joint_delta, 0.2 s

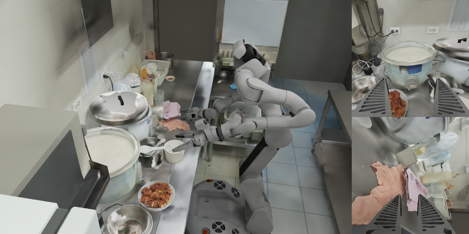R joints -80 -35 -30 -121 -6 -63 -46, 377 -358 92, 75 -48 -45, 22 -46 86, 43. L joints 129 -3 -8 -163 -4 17 -5, 330 267 333, 92 2 -39, 1 -100 -3, 119. Camera 134 1563 1402, 12 -82 -56, -99 -15 0

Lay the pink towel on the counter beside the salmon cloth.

R545498453568468489488501
